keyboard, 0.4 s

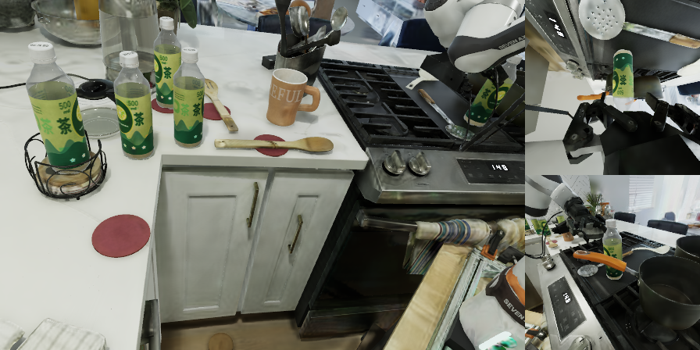R 676 287 886, 81 53 24, -29 0 96, 88. Camera 461, 10 63 77, 99 -15 0

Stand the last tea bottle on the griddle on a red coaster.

> d44 f28 w14
